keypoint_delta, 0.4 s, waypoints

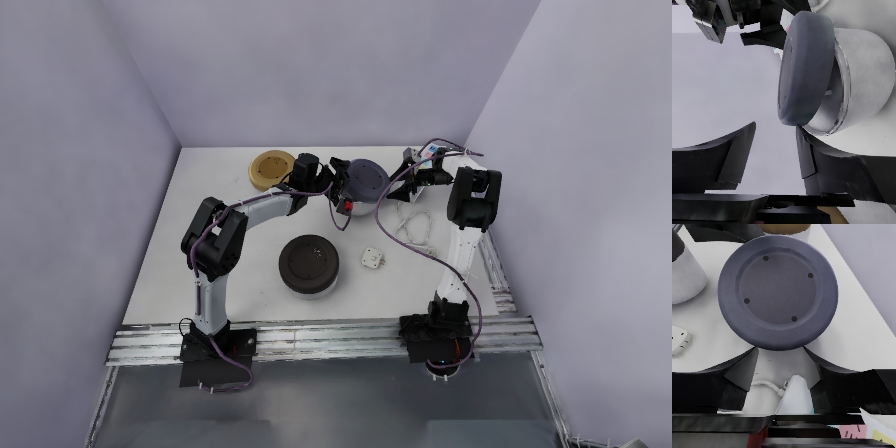R 201 782 614, -96 26 9, 10 0 100, 69. L 37 698 604, 81 36 47, -30 93 -20, 65. Camera 857, 1 86 51, 100 -2 0

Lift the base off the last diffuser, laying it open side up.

R502506496501499500499501492 L496501470480501530496495510
